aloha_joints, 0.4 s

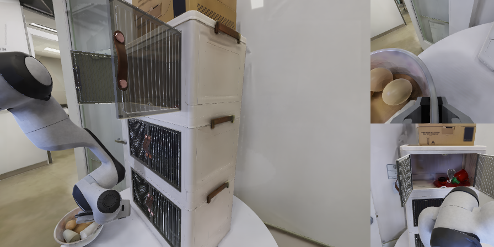R joints 51 56 -24 -123 138 130 -93, 454 234 77, 32 60 -73, 74 -64 -19, 3. Camera 82 -322 629, 90 40 -20, 41 -91 1
[0.892, 0.970, -0.424, -2.144, 2.411, 2.263, -1.619, 0.04]

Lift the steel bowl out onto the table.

[0.875, 1.031, -0.419, -2.090, 2.484, 2.256, -1.641, 0.00]
